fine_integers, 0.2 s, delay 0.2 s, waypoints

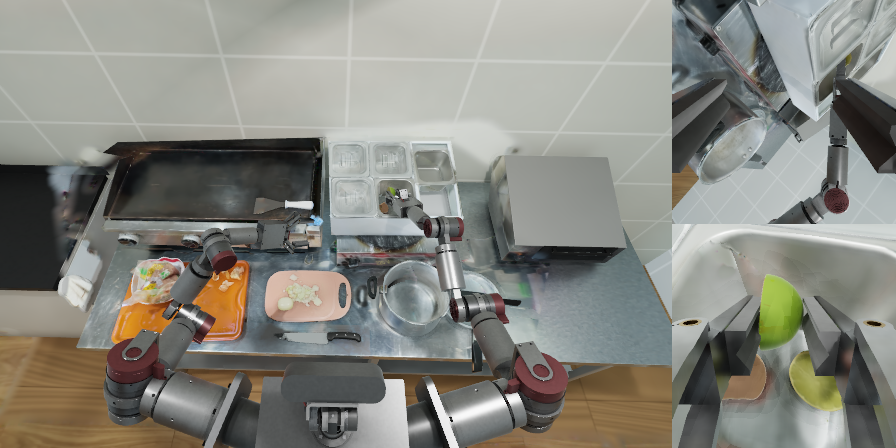R 787 -214 271, 81 21 -54, 25 -97 0, 26. L 549 97 348, 43 -71 -56, 64 -20 74, 69. Camera -109 -4 1399, 55 1 -83, 3 -100 1
78705,-21361,27121,-26391,-3301,-14362,2583,54920,9653,34798,18970,10442,485,6915

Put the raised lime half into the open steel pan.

78908,-21311,25789,-26297,-3304,-14493,2149,54943,9693,34774,19067,10399,460,6964
